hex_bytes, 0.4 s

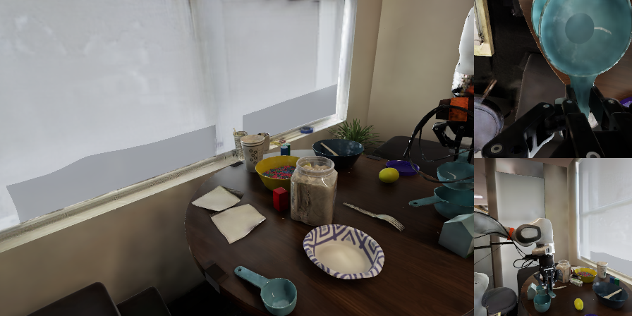R 527 290 562, 17 98 12, -74 4 67, 20. Camera 420, -4 39 92, 100 9 0

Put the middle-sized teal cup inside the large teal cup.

7FD7D48107FA7ED81EFFF
